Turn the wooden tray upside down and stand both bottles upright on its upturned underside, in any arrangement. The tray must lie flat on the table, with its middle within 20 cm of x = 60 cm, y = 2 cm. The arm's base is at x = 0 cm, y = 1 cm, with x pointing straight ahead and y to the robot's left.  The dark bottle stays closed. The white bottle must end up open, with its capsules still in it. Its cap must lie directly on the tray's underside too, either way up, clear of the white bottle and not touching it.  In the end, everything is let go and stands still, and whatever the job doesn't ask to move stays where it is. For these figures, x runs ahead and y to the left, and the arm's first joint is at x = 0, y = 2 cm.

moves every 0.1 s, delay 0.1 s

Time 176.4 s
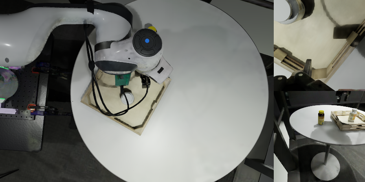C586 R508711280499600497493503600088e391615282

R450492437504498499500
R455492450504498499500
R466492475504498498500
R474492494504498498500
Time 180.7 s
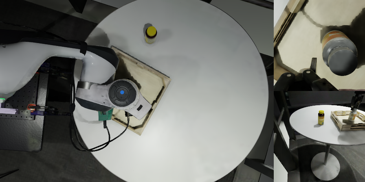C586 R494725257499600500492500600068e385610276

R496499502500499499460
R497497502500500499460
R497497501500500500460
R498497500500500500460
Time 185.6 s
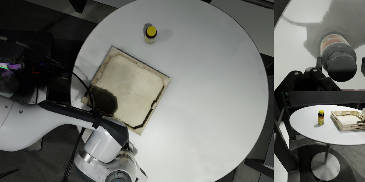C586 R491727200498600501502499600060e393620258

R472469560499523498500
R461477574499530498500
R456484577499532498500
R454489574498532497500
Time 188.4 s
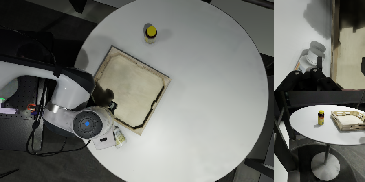C586 R473720237500600500550500586059e370602274

R502499500
hold
hold
hold
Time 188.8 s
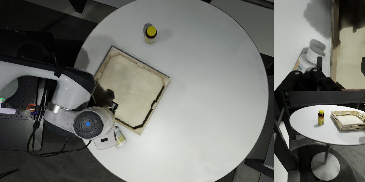C586 R474720236500600499550500587059e371602274

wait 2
R499513500
R500527500
R500540499501499500500
R501549499
R500549501
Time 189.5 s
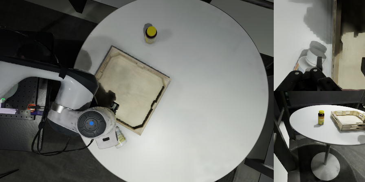C586 R474726236499600499550502587059e374604273

R499546502
R499536503
R499527503
R498515503
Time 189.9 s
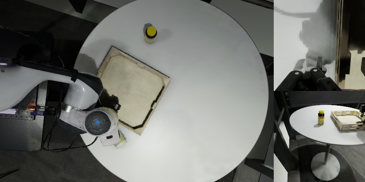C586 R475739235498600499550502587060e381608272

R497510502
R497507502501499498460
R497504503501499498460
R497502504502499498460
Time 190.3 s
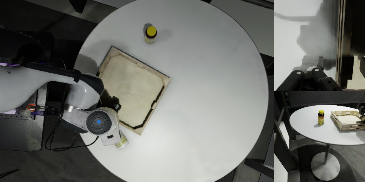C586 R475742235498600499550502587056e383609272

R497501504502499498460
R497500503501500498465
R497499502501500499475
R497498501500500499486
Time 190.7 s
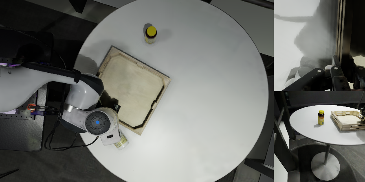C586 R475743236499600500549501587012e383609272

R497498502501500500490
R497498502500500500490
R497498502500500500490
R497486502496500503490
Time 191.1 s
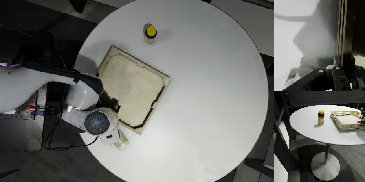C586 R475743236500600500549500587010e383609272

R497474501492500505490
R498456501486499508490
R499441500482499510490
R501427501476498513490
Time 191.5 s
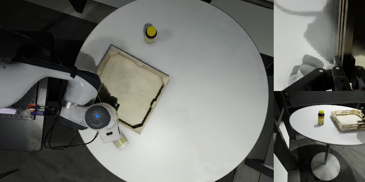C586 R474738237497600493547507588010e381607274

R504418499472497514490
R507415499469496514490
R509415498467495514490
R511417498465494513490
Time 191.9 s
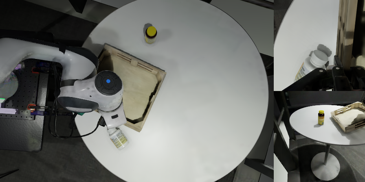C586 R473718240484594470538534586010e375604280

R513419498464493511490
R514422499464492510490
R515424500464491508490
R517428502464491507490
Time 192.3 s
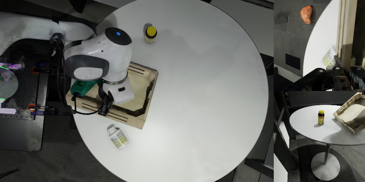C586 R473698242478577441522563574010e374604286

R518431504463490505490
R519436505463490504490
R520441507462490502490
R520448508462490501490
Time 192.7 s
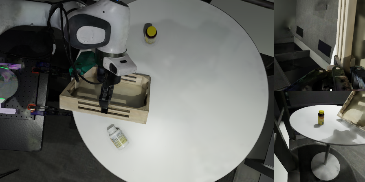C586 R475682245483553417506585553010e374604291

R519454509462490500490
R517464509461491498490
R515470509461491497490
R514476508461491496490
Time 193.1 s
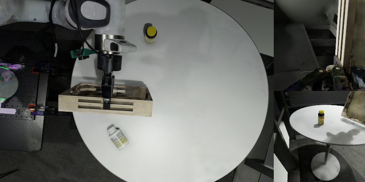C586 R478674247492523403497597523010e376607296

R514478509461491495490
R513480508463493495490
R513481509465494494490
R513483508468495493490
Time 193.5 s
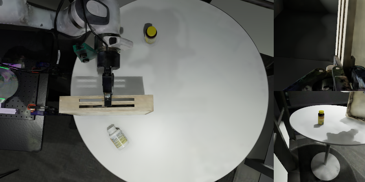C586 R479674249500492400494599492010e381611302

R513484508469496493490
R512482508476497493490
R511480509483497493490
R512478510488497493490
